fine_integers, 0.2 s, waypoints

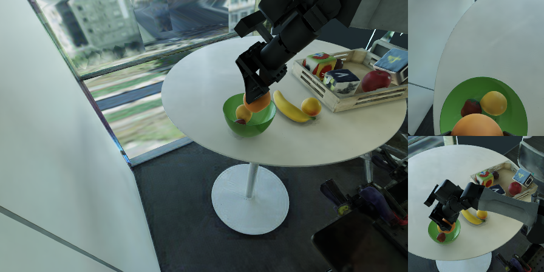R 501 252 143, 52 34 -78, 47 -88 -7, 65. Camera 146 542 457, 66 -24 -72, -43 -90 -9
50078,25232,14280,-26988,-6462,-9127,6546

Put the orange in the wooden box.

52313,25277,22280,-25404,-6065,-12246,6179
